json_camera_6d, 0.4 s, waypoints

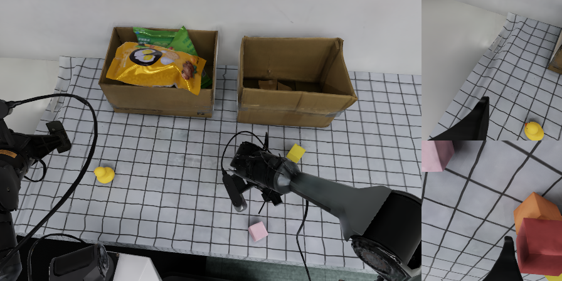R 149 103 753, 36 28 89, -38 -83 41, 60. L -334 -6 543, -28 -33 90, 93 -31 18, 99. Camera 787, 1 -43 -90
{"right": {"position": [0.149, 0.103, 0.753], "rotation": [-0.852, 0.486, 0.193, -0.379, -0.828, 0.413], "gripper": 0.060}, "left": {"position": [-0.334, -0.006, 0.543], "rotation": [-0.220, -0.893, -0.392, 0.934, -0.310, 0.180], "gripper": 0.099}}

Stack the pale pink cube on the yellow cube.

{"right": {"position": [0.141, 0.093, 0.720], "rotation": [-0.884, 0.461, 0.084, -0.406, -0.843, 0.352], "gripper": 0.061}, "left": {"position": [-0.334, -0.006, 0.543], "rotation": [-0.222, -0.893, -0.392, 0.933, -0.311, 0.181], "gripper": 0.100}}
